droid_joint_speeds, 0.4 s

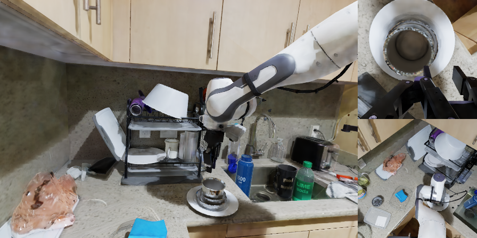R joints -44 -2 31 -127 -3 128 -21, 516 -128 185, 2 -5 -100, -16 99 -5, 35. Camera 189 502 494, 62 -77 -17, -77 -63 6

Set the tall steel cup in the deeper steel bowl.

[0.00, 0.01, 0.00, 0.00, 0.01, 0.00, -0.01, 0.59]
